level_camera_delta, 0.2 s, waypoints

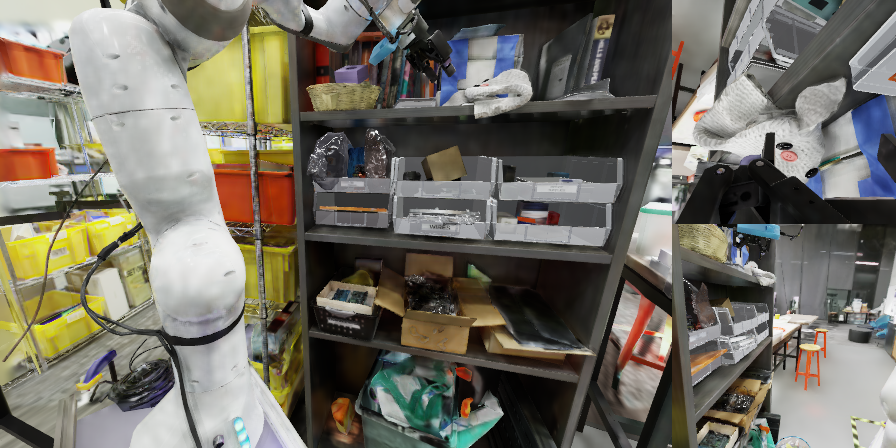R 279 -168 781, 69 71 14, -18 -2 98, 76. Camera 672, 0 28 96, 100 1 0

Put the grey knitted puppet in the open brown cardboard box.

R520514504505521509480
